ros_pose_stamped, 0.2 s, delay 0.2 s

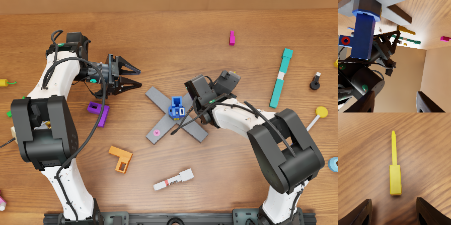R 398 -149 39, 59 -37 -72, -54 -84 -1, 46. L 400 120 157, 3 -92 -40, 99 9 -13, 43. Camera 21 36 913, 34 -1 -94, -2 -100 0
right_pose: {position: {x: 0.3975, y: -0.1490, z: 0.0391}, orientation: {x: 0.889, y: -0.266, z: 0.359, w: 0.099}}
right_gripper: {position: 0.0460}
left_pose: {position: {x: 0.3999, y: 0.1197, z: 0.1572}, orientation: {x: 0.536, y: 0.641, z: -0.410, w: 0.366}}
left_gripper: {position: 0.0426}

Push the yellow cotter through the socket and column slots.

right_pose: {position: {x: 0.4011, y: -0.1555, z: 0.0457}, orientation: {x: 0.889, y: -0.252, z: 0.368, w: 0.108}}
right_gripper: {position: 0.0457}
